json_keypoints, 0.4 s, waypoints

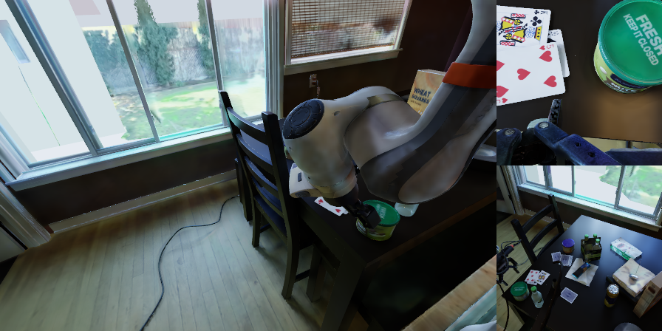R 319 -22 67, 1 -54 -84, -100 -7 3, 88. Camera 84 342 462, 78 -31 -54, -41 -91 -8
{"arm": {"points": [317.7, 42.5, 168.6, 372.9, -18.3, 65.7, 265.0, -25.4, 68.9]}}

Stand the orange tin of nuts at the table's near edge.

{"arm": {"points": [417.0, -8.7, 199.8, 499.7, -34.9, 100.9, 410.6, -96.3, 101.8]}}
